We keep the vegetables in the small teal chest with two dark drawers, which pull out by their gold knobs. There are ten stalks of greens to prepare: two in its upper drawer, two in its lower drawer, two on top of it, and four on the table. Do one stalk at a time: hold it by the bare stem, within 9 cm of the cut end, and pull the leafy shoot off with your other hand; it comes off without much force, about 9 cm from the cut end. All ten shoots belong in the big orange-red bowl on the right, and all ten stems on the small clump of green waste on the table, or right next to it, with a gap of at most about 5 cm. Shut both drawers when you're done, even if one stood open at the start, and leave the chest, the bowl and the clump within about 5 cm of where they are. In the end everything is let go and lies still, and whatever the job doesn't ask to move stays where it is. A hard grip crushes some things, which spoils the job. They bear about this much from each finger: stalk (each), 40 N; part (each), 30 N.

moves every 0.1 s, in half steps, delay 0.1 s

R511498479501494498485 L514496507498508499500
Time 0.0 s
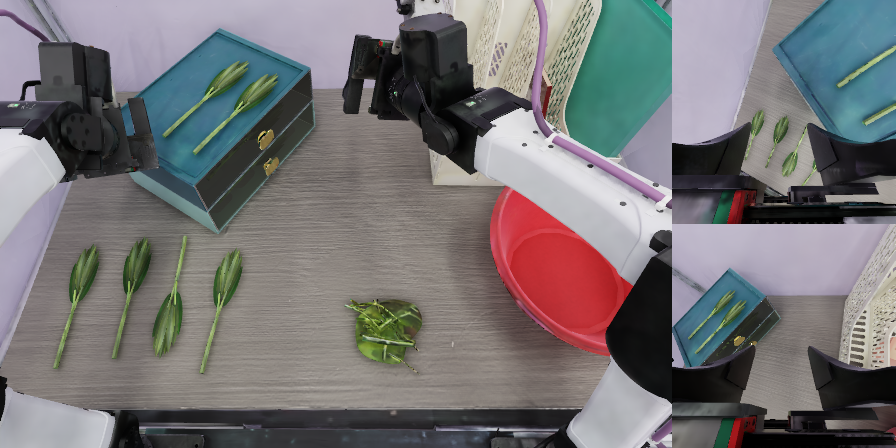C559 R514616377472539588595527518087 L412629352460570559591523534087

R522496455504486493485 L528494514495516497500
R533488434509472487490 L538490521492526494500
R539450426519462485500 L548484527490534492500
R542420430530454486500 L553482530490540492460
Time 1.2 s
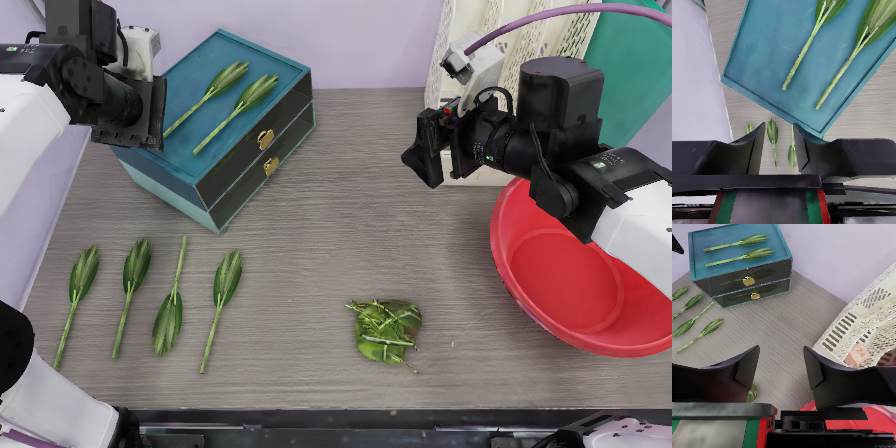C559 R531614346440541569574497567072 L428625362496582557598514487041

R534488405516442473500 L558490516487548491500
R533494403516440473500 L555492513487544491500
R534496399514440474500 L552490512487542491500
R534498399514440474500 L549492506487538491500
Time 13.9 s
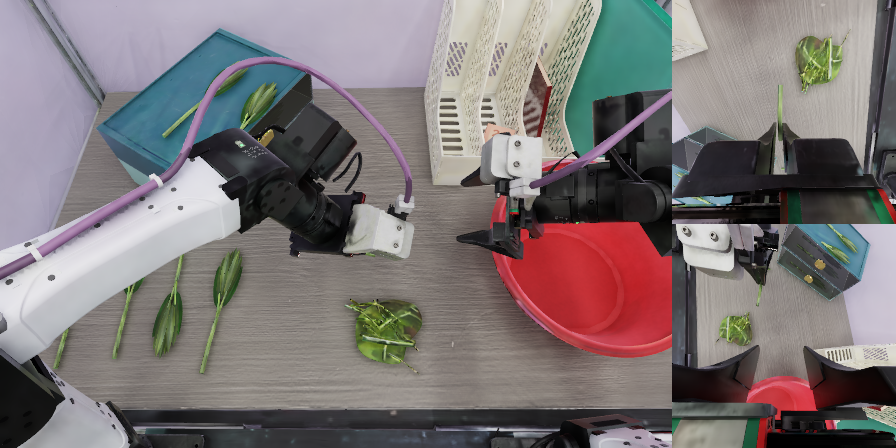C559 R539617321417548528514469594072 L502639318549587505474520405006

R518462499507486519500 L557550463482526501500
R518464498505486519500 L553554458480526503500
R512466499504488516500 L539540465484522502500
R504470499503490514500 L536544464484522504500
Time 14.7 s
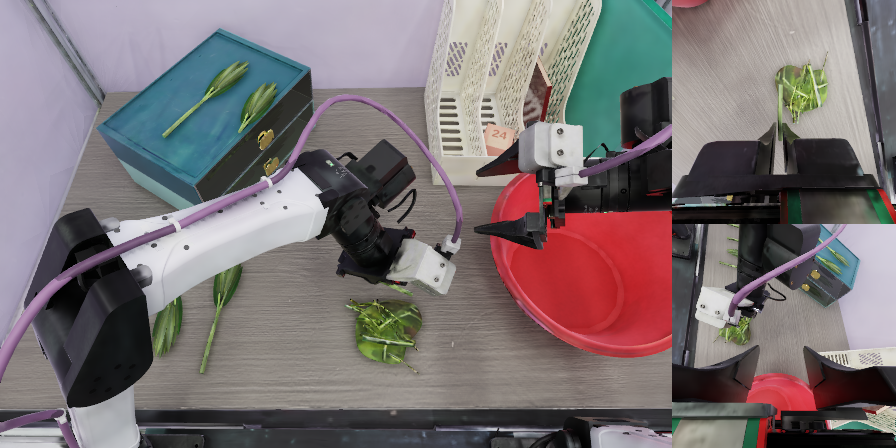C559 R544614322412541524511468594072 L518656311544587481453504412006

R500480498502496508500 L514550466487512505500
R498488499 L509542471492508502500
R500494500 L509538477494504500500
L503534481
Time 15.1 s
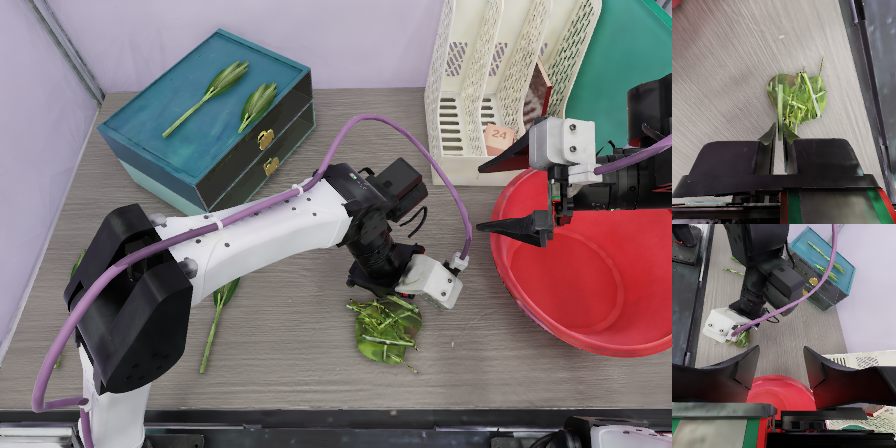C559 R543611322410537522510468594072 L520662309543587476449502414006

L497538480494502501500
L493540479493502504500
L493540479493502504500
L493534479493502504500
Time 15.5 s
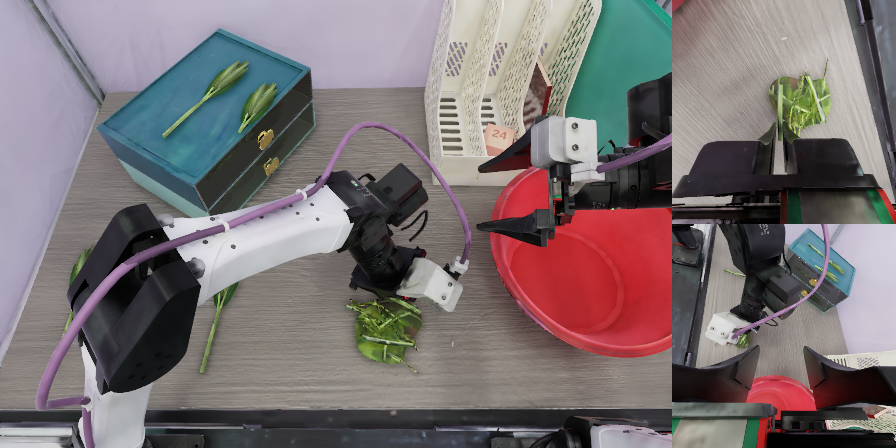C559 R543611322410537522510468594072 L521664309544587477449502414006

L492534477493502504500
L490532478493502504500
L490534478493502504500
L490530478493502506500
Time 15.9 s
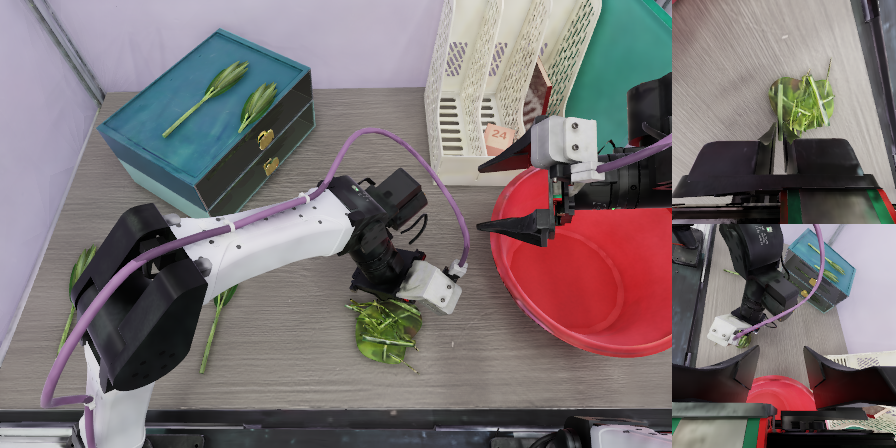C559 R543611322410537522510468594072 L521667309544587477449503414006

L490526478493502506500
L490520478493502506514
L488518478493502506514
L489518480493502506512
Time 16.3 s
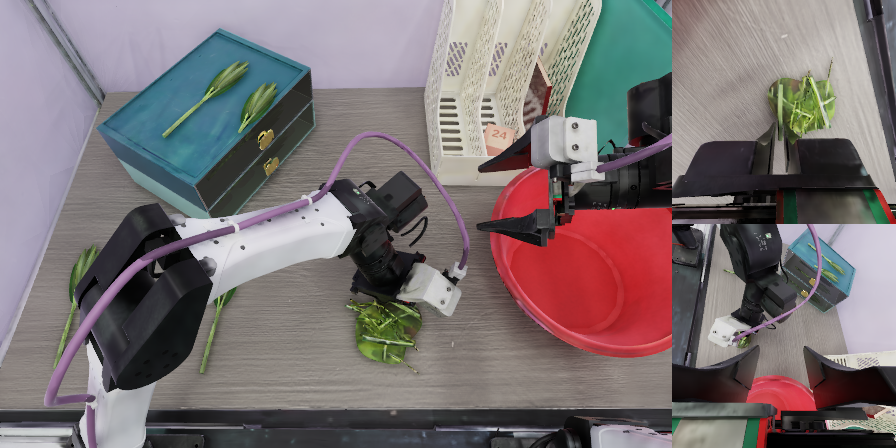C559 R543611322410537522510468594072 L521668309544587477449503414019

L487518481493500506500
L489516480493500504500
L490512484495500503500
L496504493
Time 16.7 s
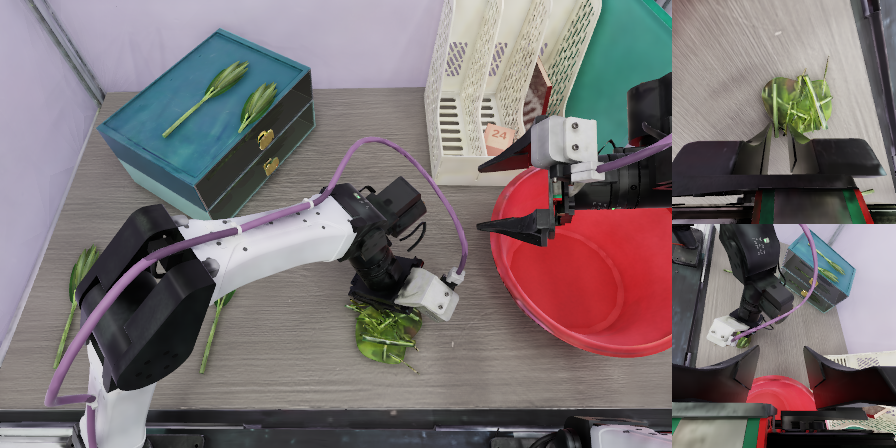C559 R543611322410537522510468594072 L520670307542587475448500414020

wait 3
L497472505500494498500
L493446512501490496500
L478428534502474491500
L465408556507462486500
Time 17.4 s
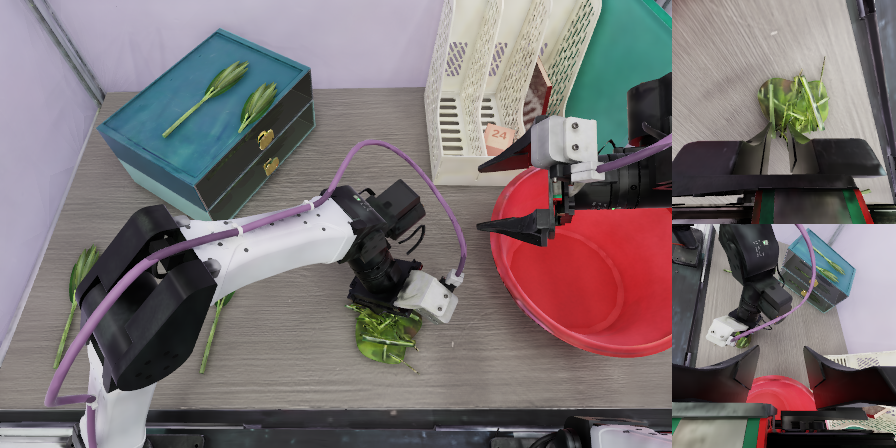C559 R543611322410537522510468594072 L520670306542587474449498414020

L454400578509452479500
L446406590511448477500
L463430573510458481500
L466442570510460483540
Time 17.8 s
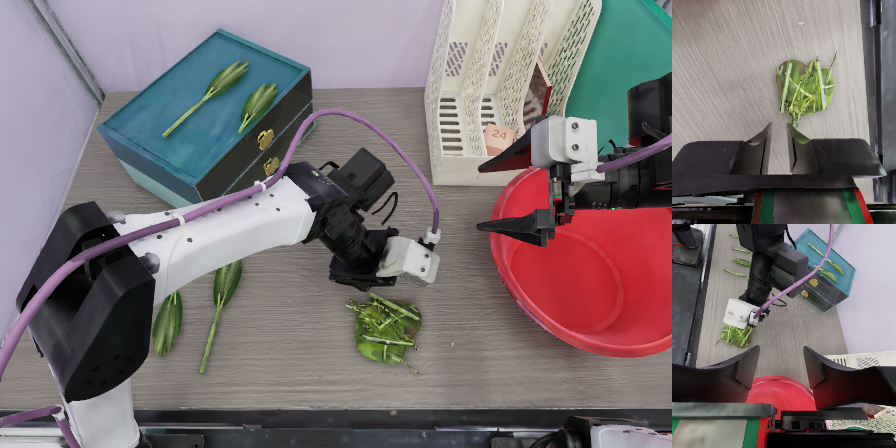C559 R543611322410537522510468594072 L512660315551584485468502405020

L466446570510460481540
L468448562510464483530
L463438575514460480500
L461432584515456480500
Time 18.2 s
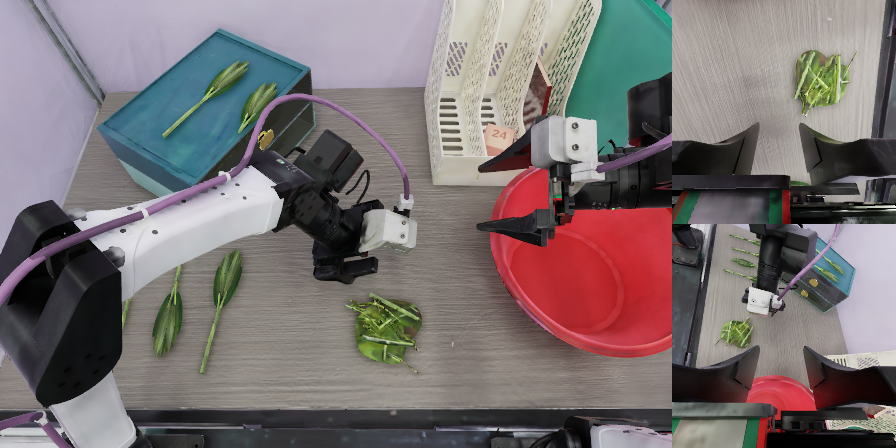C559 R543611322410537522510468594072 L507657322557582495486504401061

L468440570514464482500
L462438578514460482500
L458436581516458482500
L462442571515462484500
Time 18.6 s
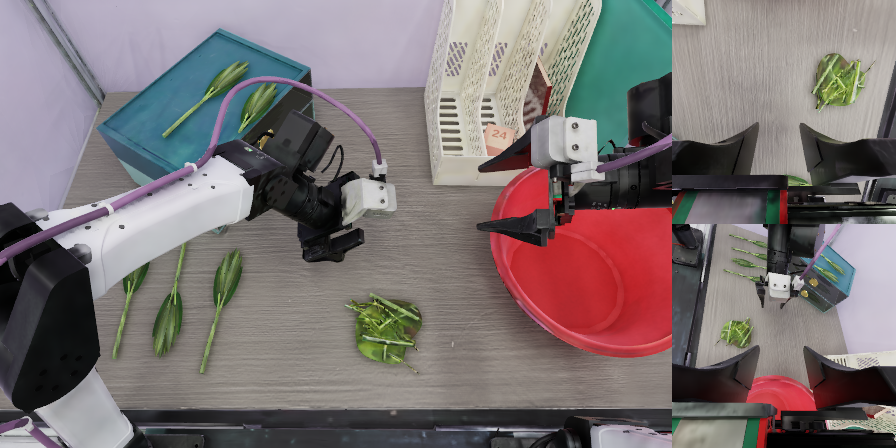C559 R543611322410537522510468594072 L502653331562578506503506400062

L456436579516458483500
L454432586518454483500
L459438576517460485500
L451436583519456485500
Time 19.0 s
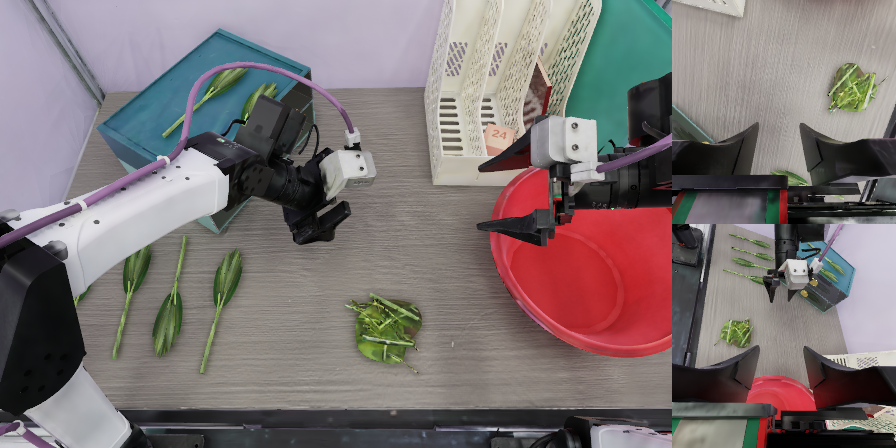C559 R543611322410537522510468594072 L497649339565574518521506402062

L447432585519454485500
L453438576519458487500
L449432583519454487500
L446428588521452484500
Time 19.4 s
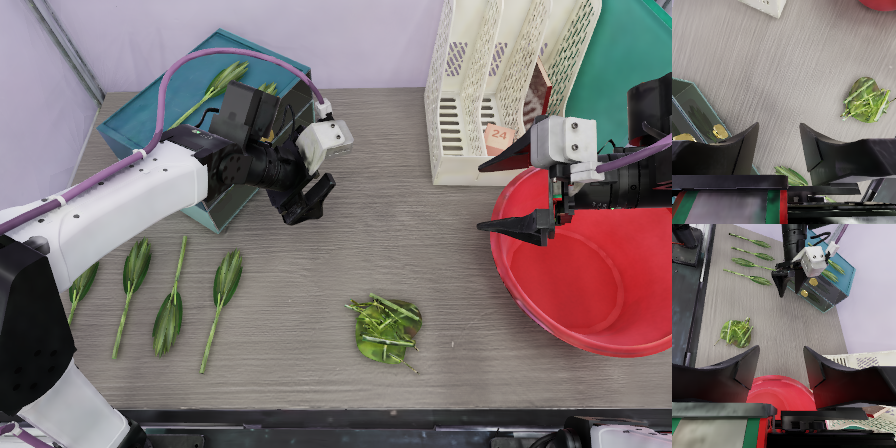C559 R543611322410537522510468594072 L490645349564570533540506408062

L452432578519458487500
L446424588521454484500
L443418593523450484500
L451418584523456486500
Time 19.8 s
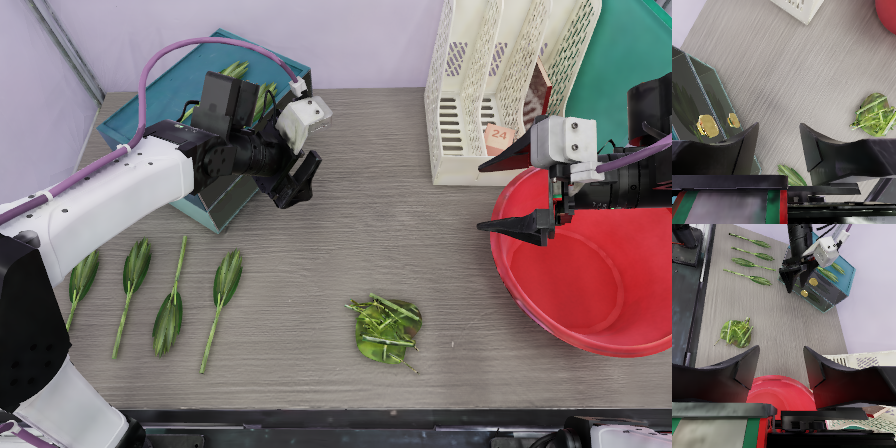C559 R543611322410537522510468594072 L485643355561567542554504416062

L447412592525454485500
L444406599525452485500
L443406601525450483500
L440410604525448483500
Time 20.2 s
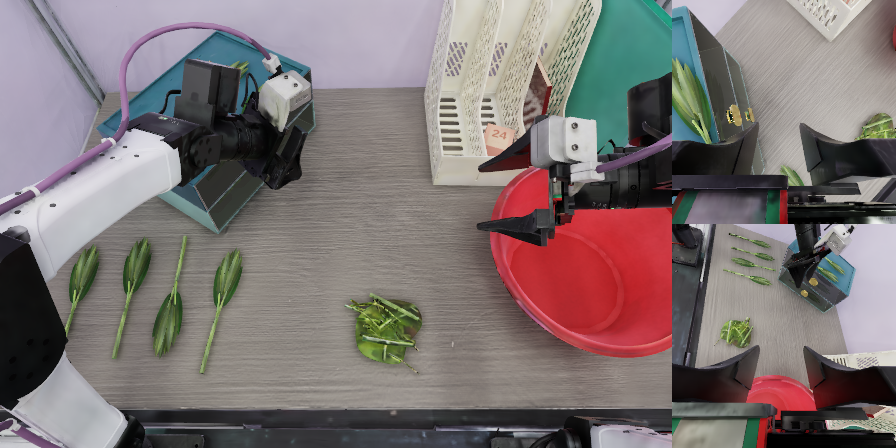C559 R543611322410537522510468594072 L479637365555562556570503429062

L441426595521452486500
L445438586518454489500
L457450568516464492500
L458448564517468494500
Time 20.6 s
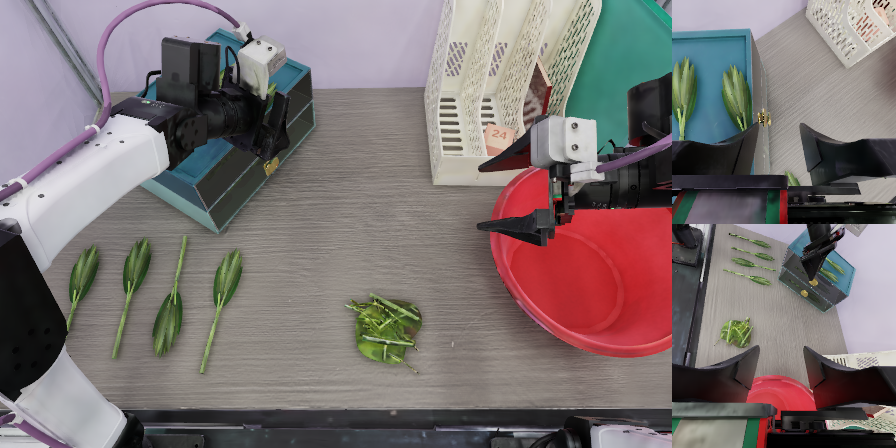C559 R543611322410537522510468594072 L473632373547557567581501442062

L460448562517470494500
L461446559517472494500
L461448557517472496500
L464450552517474496500
